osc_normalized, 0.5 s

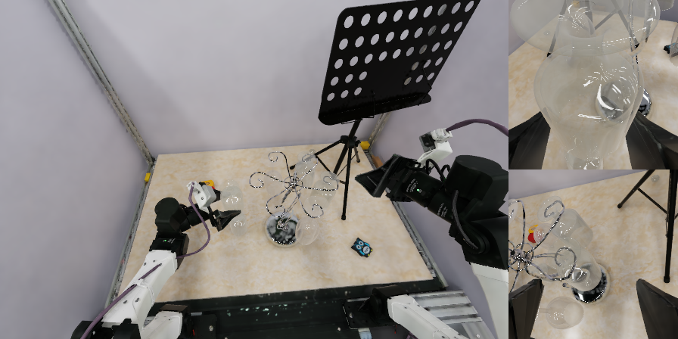R 251 -245 402, 91 27 -32, 12 -90 -41, 86. L 298 128 253, 42 -91 1, -91 -42 -5, 67. Camera -60 75 845, 64 -3 -77, -7 -100 -2

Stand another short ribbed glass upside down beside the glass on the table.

[0.000, 0.000, 0.000, 0.000, 0.000, 0.000, -0.99, 0.269, 0.250, -0.193, 0.036, -0.004, 0.045, -0.21]
